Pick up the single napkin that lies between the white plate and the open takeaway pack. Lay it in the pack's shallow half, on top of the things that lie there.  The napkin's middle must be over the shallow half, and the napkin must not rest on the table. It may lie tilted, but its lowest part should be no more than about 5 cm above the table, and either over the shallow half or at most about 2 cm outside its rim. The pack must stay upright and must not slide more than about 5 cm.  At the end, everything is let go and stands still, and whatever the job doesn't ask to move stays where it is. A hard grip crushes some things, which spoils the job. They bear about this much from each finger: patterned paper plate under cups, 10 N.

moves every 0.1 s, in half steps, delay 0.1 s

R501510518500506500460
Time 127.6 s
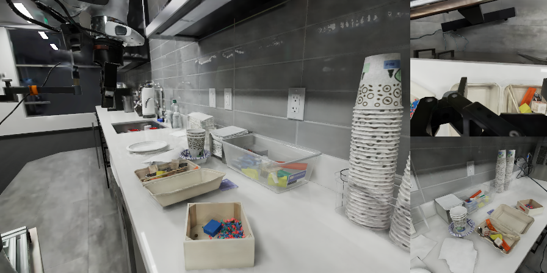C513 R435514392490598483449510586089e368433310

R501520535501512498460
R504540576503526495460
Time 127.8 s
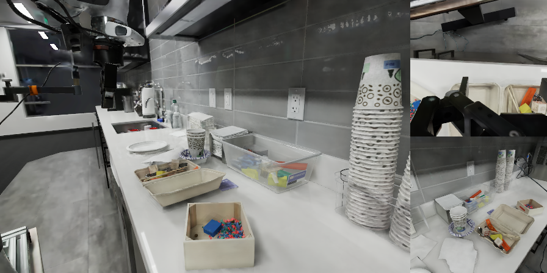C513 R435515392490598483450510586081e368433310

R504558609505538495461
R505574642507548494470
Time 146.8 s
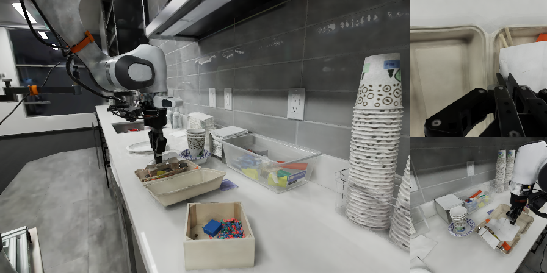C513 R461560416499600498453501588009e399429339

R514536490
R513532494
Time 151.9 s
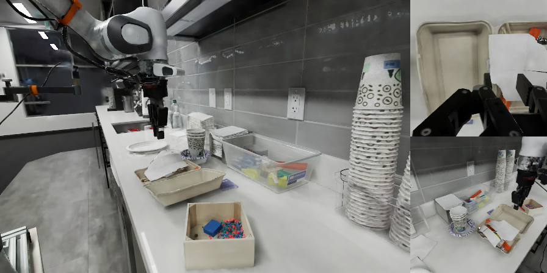C513 R464537413499600500452500588037e387428331

hold
hold
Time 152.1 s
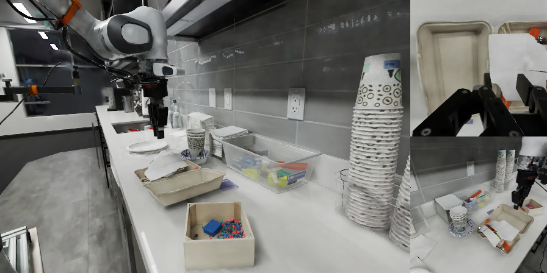C513 R464537412499600500452500588037e387428331

hold
hold
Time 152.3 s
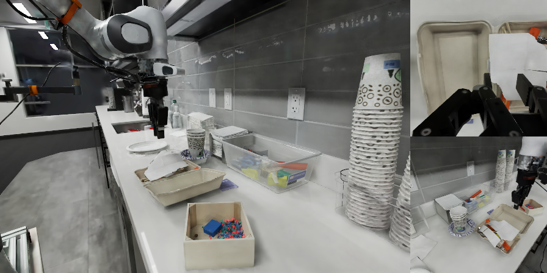C513 R464537412500600500452500588037e387428331

hold
hold
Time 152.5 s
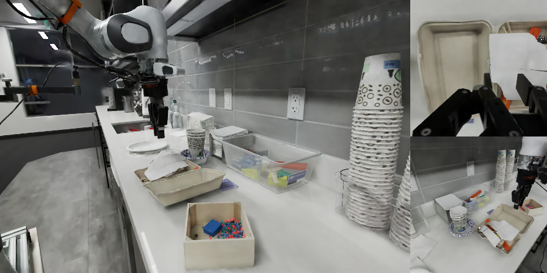C513 R464537412500600500452500588037e387428331

hold
hold
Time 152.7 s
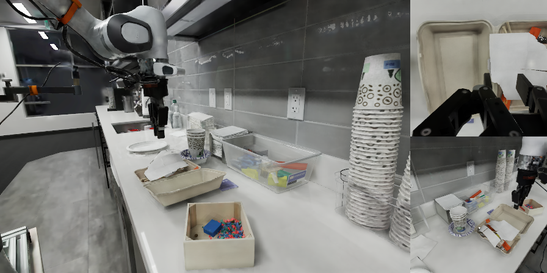C513 R464537412500600500452500588037e387428331

hold
hold
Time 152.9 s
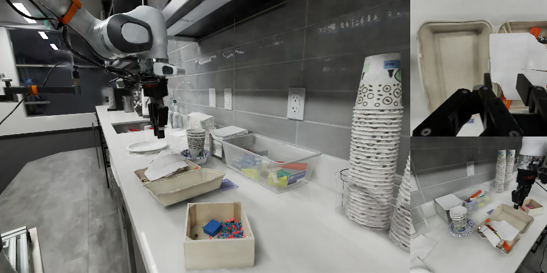C513 R464537412500600500452500588037e387428331

hold
hold
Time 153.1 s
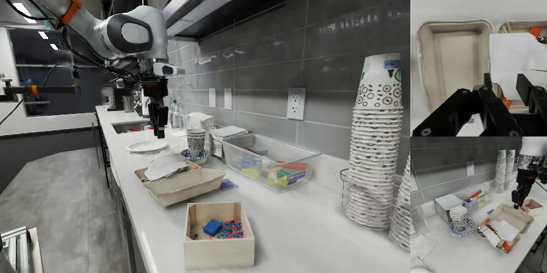C513 R464537412500600500452500588037e387428331

done
